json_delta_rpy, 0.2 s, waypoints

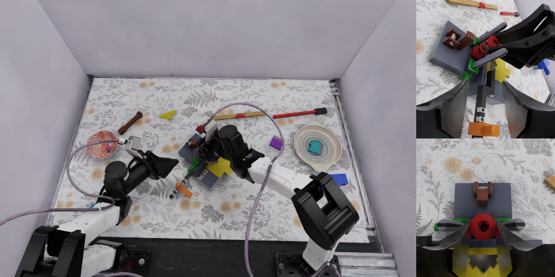R 380 40 98, 53 69 -50, 80 -61 0, 30. L 310 148 130, 75 -63 -19, -34 -62 71, 44. Camera -5 10 909, 46 2 -89, 2 -100 0

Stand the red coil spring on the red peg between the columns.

{"right": {"position": {"x": -0.1, "y": 0.0, "z": -3.0}, "rotation": {"roll": 0.0, "pitch": 0.0, "yaw": 0.3}, "grip": 0.00}, "left": {"position": {"x": -0.2, "y": -0.1, "z": 0.0}, "grip": 0.49}}
